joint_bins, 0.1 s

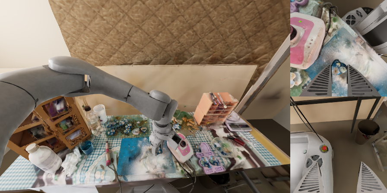R joints -127 -1 17 -112 8 -6 16, 25 -341 -198, 49 2 -87, -1 -100 -3, 119. L joints -40 16 108 -121 -21 61 -56, 334 -47 44, 1 0 -100, -75 66 -1, 44. Base. Camera 53 27 618, 81 0 -58, 0 -100 0

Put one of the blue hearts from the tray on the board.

128 128 128 128 128 128 128 253 130 124 130 131 130 125 128 85 128 128 128
